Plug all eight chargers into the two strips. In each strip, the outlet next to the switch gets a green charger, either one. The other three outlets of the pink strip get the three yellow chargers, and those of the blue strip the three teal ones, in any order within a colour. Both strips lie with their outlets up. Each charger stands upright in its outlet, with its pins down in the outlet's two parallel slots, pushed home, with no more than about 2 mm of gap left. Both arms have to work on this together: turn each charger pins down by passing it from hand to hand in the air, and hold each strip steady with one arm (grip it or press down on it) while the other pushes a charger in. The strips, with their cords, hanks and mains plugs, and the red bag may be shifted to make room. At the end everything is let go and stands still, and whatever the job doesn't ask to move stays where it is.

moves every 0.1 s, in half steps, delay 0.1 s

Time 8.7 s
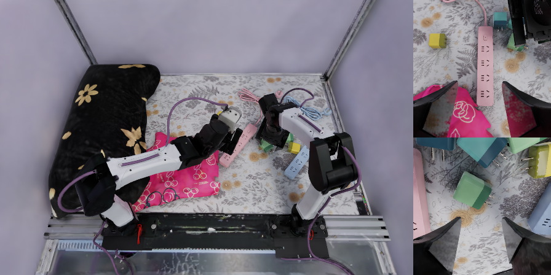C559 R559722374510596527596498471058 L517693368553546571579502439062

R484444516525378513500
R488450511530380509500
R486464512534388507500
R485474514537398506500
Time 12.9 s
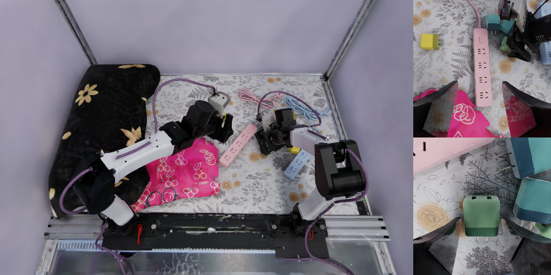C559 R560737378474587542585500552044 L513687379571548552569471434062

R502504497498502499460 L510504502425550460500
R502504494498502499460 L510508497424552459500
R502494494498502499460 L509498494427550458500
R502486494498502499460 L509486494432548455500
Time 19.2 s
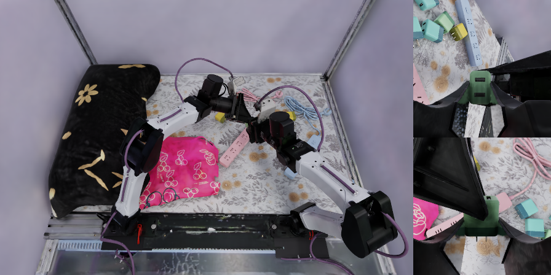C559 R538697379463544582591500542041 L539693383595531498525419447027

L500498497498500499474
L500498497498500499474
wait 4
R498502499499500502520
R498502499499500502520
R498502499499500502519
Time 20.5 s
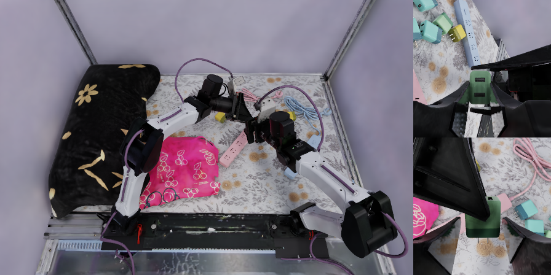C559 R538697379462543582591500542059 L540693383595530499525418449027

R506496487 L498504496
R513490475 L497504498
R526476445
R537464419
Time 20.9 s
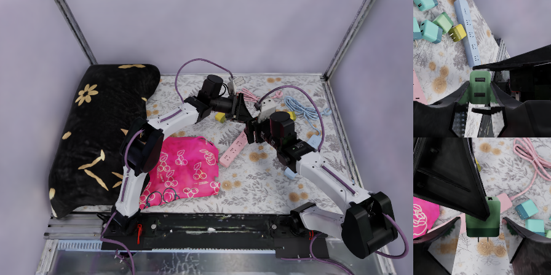C559 R539695378462542582591500542059 L540693383595530499525418448027

R543468408
R541486409491500496500
R537518443479504492500 L498500496503500502490
R532536476469506493500 L495500494505496503490
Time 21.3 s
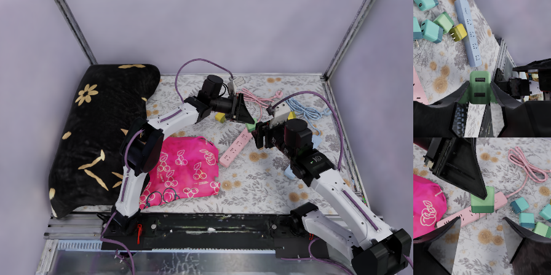C559 R544684366461536585591500542059 L539694383595530499525418448027

R535542530453516497500 L486502488521486512490
R543538571443524501500 L480498483535476520490
R543546603427536503460 L475490483560462530490
R539556612417542508460 L474478492581454535490
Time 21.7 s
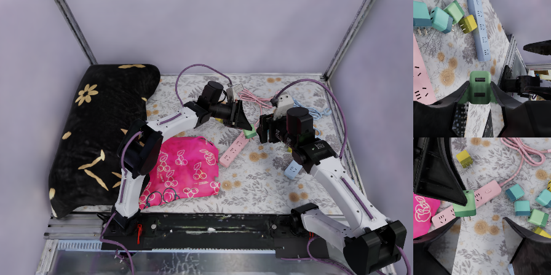C559 R549688378471556578595508530048 L537700378591540506536426444027

R529570598409550507460 L479492512592448543490
R524574580409558507478 L482510536595442549490
R512588550407564503483 L489532565589440550490
R506604526403570498500 L488544584585440550490
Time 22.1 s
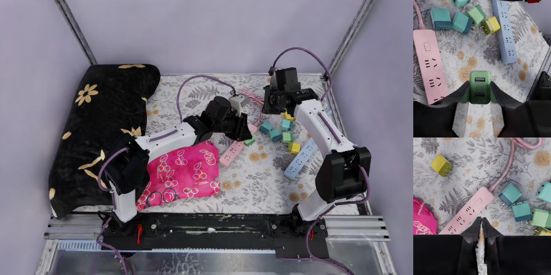C559 R549699403484584552598521497000 L536703373575551542562469428027

R498618499404574491500 L489536592570448539490
R492622480406574488500 L492538595558454528490
R495616458420562485500 L491540586539466518490
R493602444433548485500 L494526574527474507490
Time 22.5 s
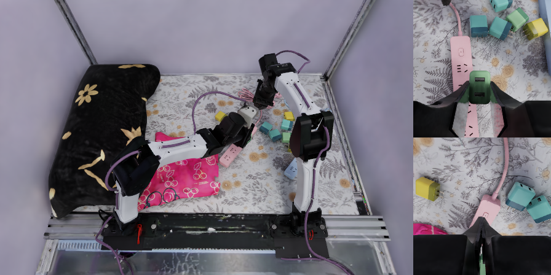C559 R547716411495597525592514463000 L535712380559552562574496433027

R499572436451530486500 L499506558519482497490
R506542446470518487500 L503494548516486491490
R509516455482508487500 L504488539514488490490
R512506462486504488500 L503490534510490492490
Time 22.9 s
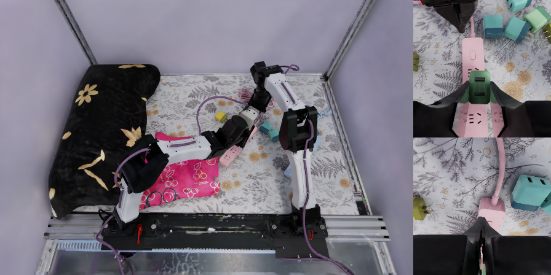C559 R546726408499599510586506450000 L536714383557549566576500435027

R512504462486502488500 L500494532509490494490
R511502464487500491500 L498496530508490496490
R509502462487498491500 L499496529508490496490
R509502462487498491500 L499496529506490495490
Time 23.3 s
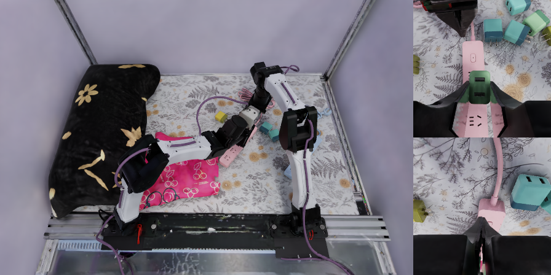C559 R546726407500600509586505449000 L536714384557548567576501435027

R509502462487498491500 L499496526506490495490
R508498471490498493500 L500492522506492495490
R505492482495500497500 L502486514503494495490
R505490493 L505486506
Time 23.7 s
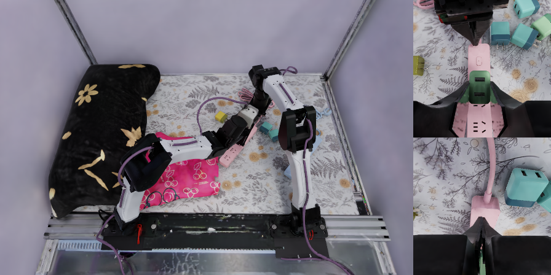C559 R547728403503600504586499449000 L535714387554546570579502438027

R503490500 L504490501
R500488503 L506492499
R501488506 L506494499
R501490506 L504496498
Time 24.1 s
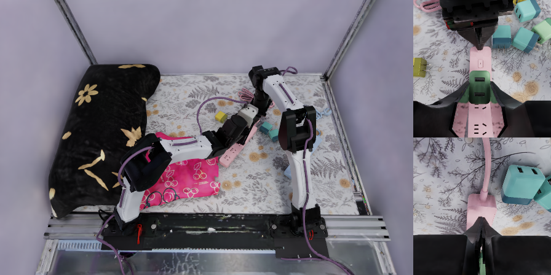C559 R547727403503600504586499449000 L536713387554545571579502438027

R499496504
hold
R500502503 L500504497
L500504497
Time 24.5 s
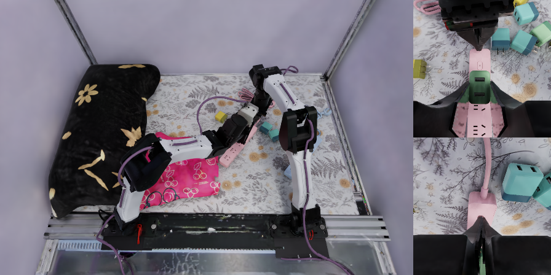C559 R547726403503600505586499449000 L536713387555545571579501439027

L500504497
L500504497
hold
L500502497
L500504497
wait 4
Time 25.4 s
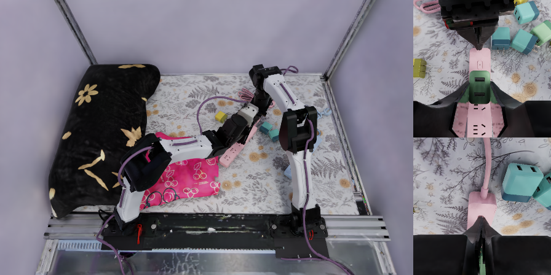C559 R547726403503600505586499449000 L536713387554545571579501439027

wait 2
R500506500 L499500502
R500510500 L499502502
R500522500 L497508505
R499532502 L494514508
R498536503500498500500 L492520511
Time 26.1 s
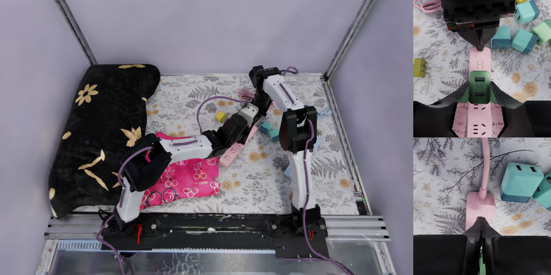C559 R547728402504600502586498449000 L536713387554545571579501439027

R497536508 L490524515
R499532509 L490522515
R501534506501500498500 L491518513
R501528506 L494514508
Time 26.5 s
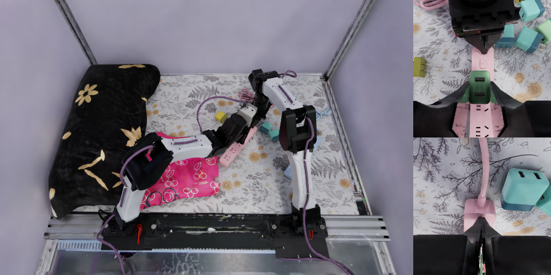C559 R547731402504600503586498449000 L535715389554546571579501439027

R499530504 L495512504
R502530504 L493512503
R502530504 L493512503
R502530504 L493512503
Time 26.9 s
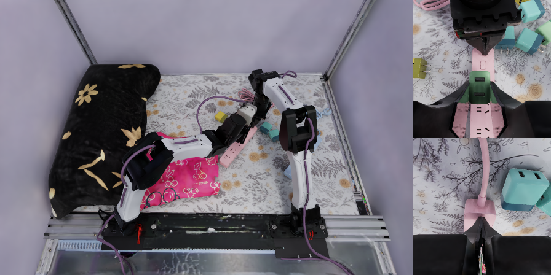C559 R547731402504600503586499449000 L535715389554546571579500439027

R502530504 L493512503
R502530504 L494510501
R502530504 L497506500
R502530504
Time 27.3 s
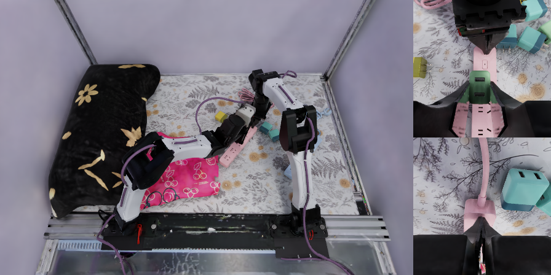C559 R547731402504600503586499449000 L534717389554545571579501439027

R502530504
R502530504
R502530504
R502530504
R502530504 L498502499
R502530504 L498504499
R502530504 L500508500
R502530504 L500508500
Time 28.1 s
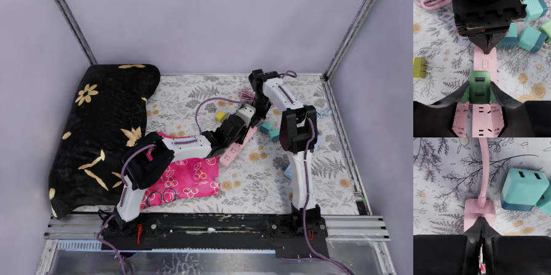C559 R547731402504600503586499449000 L534717389554545571579501439027

R502530504 L503508502
R502530504 L505510503
R502530504 L507508505
R502530504 L507510505
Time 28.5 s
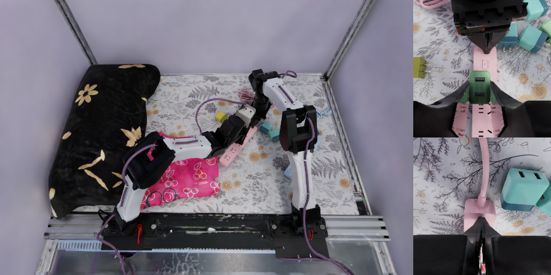C559 R547731402504600503586499449000 L535718390555544571579501439027

R502530504 L508512506
R502530504 L508514506
R502530504 L508514506
R502530504 L507512505
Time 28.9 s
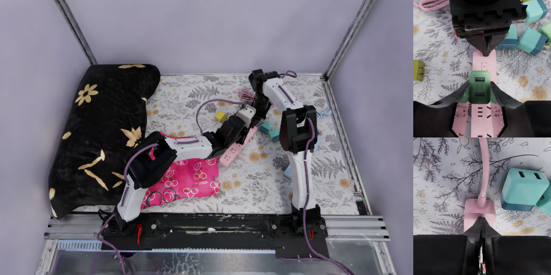C559 R547731402503600503586499449000 L535720390555544571579501439027

R502530504 L503508502
R502530504 L502510501495500504490
R502530504 L495530494491500509490
R502530504 L488548489488500514490
R502530504 L476578478481502523490
R502530504 L464606468473502532490
R502530504 L444638454462502544490
R502530504 L428672440451502556490
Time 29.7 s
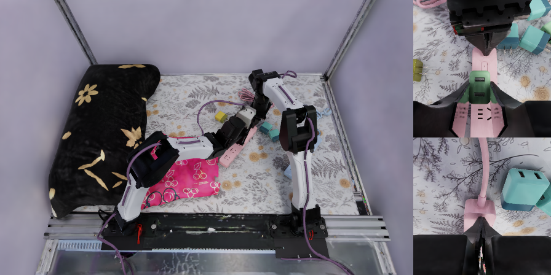C559 R547731402503600503586499449000 L536720390555544571579501439027

R502530504 L407702423442502569490
R502530504 L384734404432504579490
R502530504 L362756384424504588490
R502530504 L500500500500500500490
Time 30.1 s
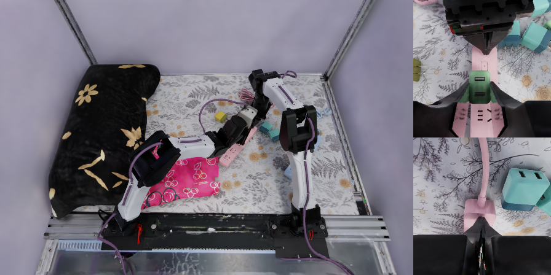C559 R547731402503600503586499449000 L536722391554547570579502439027

R502530504 L500500500500500500490
R504530505 L500500500
R504530505 L497504498
R502530504 L496510495497500505490
R502530504 L495514494494500505490
R502528504 L486532488489500512490
R502528504 L480548483482500519490
R502528504 L466578472473502528490
R502528504 L454606461466502538490
R502530504 L431644442456502549490
R502528504 L409682424448502561490
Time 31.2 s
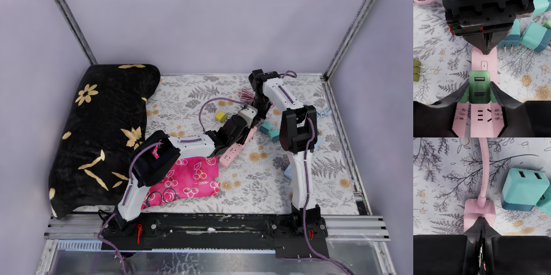C559 R547731402503600503586499449000 L536722391554548569578502438027

R502528504 L380720399437502573490
R504528505 L350758376426502588490
R502528504 L323788352415504601490
R502528504 L295816330405504614490
R502528504 L291816327404504613490
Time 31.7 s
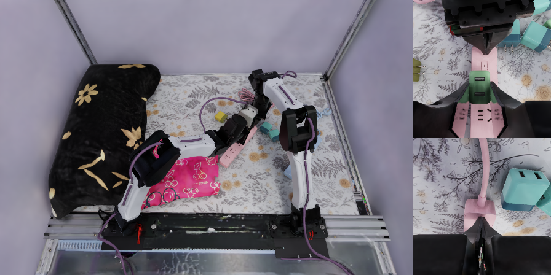C559 R547731402503600503586499449000 L536722391553549569578502438027

R502528504 L288810325404504613490
R502528504 L328754358420502593490
R504528505 L367706390437502573490
R502528504 L414640428456502549490
R504528505 L459584464476500527490
R502528504 L473560476482500519490
R502528504 L488532489489500509490
R502528504 L486536488488500511490
R504528505 L486538488488500511490
R502528504 L486538488488500511490
R502528504 L486538488488500511490
R502528504 L486538488488500511490
R504528505 L486538488488500511490
R502528504 L486538488488500511490
R502528504 L486538488488500511490
R502528504 L485538487488500511490
R502528504 L485540487486500512490
R502528504 L480548483485500514490
R502528504 L476558478483500517490
R502528504 L463584469476500527490
R502528504 L449610457469502534490
R504528505 L424654437458502549490
R504528505 L399696415446502563490
R504528505 L365740386432502579490
R502528504 L328784358418504596490
R502528504 L293814328405504612490
R502528504 L259844300395504626490
R502528504 L261834304396504625490
R502528504 L264826303397504623490
R502528504 L264826303397504623490
R502528504 L264826303397504623490
R502528504 L264826303397504623490
R502528504 L263826305397504623490
R502528504 L264826303397504623490
R502528504 L264826303397504623490
R502528504 L264826303397504623490
R502528504 L264826303397504623490
R502528504 L264826303397504623490
R502528504 L263826305397504623490
R504528505 L264826303397504623490
R502528504 L500500500500500500490
R502528504
R502528504 L497518498
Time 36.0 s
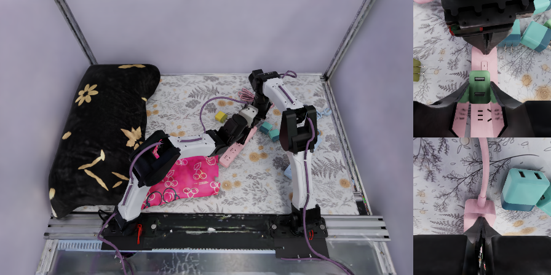C559 R547731402503600503586499449000 L536722391554548569578502438027

R502528504 L492528494494500508490
R502528504 L491528491493500510490
R502528504 L490526490493500510490
R502528504 L490524490493500510490
R504528505 L488522489493500510490
R502528504 L488522489493500510490
R502528504 L486520488493500510490
R502528504 L485518487493500510490
R502528504 L486516485493500510490
R502528504 L486518485493500510490
R502526504 L485518487493500510536
R502524504 L486518485493500510536
R500516503 L486516485493500510533
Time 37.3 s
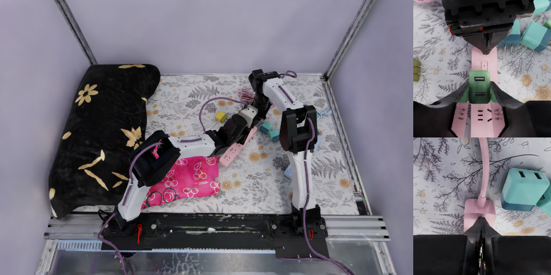C559 R547731402503600503586499449000 L536723391553549569578502438059

R500508503 L488508486494500508500
R499488502500500500500 L489490488497500505500
R499468502 L489472488
R485450507505486503500 L483442479
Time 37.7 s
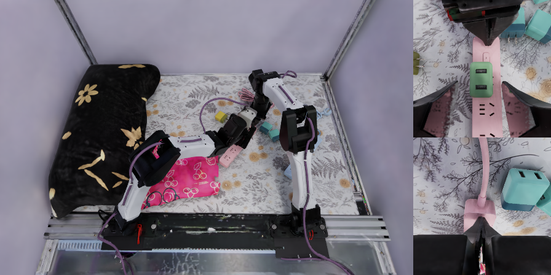C559 R547731402503600503586499449000 L534725389551554567578503438061

R475432514511472508500 L477414470
R451436524520448514540 L463386452
R430444527526426518540 L453372438505500493500
R411450530534406521540 L435386418503500495500
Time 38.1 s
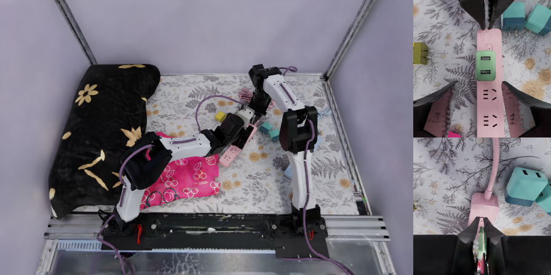C559 R545725404500600508592503462037 L528716385551554567578503438061

R401450541544396524521 L419404409
R398444551554392523517 L415432416
R401442555560390522508 L418450428
R401444555564390520500 L446468452
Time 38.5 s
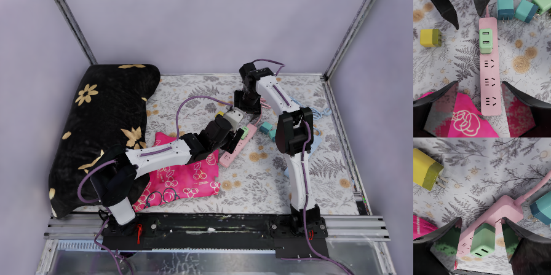C559 R532722407484596521599515508057 L516703372553553567577504436061

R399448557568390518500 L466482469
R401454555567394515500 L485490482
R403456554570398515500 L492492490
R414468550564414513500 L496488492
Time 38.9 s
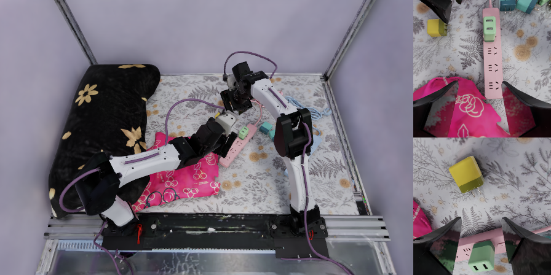C559 R521721413466589531582513555057 L512703369552554567577505437061

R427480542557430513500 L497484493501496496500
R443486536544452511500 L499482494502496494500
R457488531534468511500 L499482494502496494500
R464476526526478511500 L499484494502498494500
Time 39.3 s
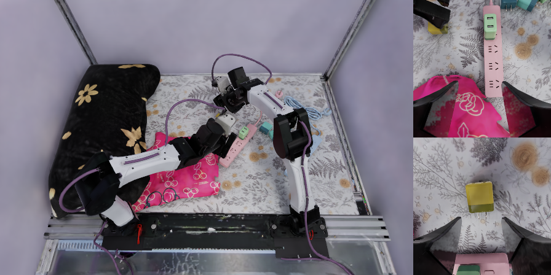C559 R516725415456583534567504575057 L512702368551554567578504437061

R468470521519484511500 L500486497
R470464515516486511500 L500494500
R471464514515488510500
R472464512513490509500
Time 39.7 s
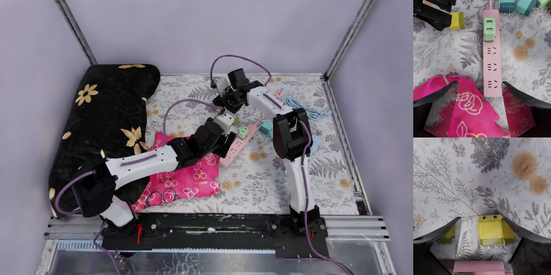C559 R515726416455582535564503576057 L512700368552552568578503438061

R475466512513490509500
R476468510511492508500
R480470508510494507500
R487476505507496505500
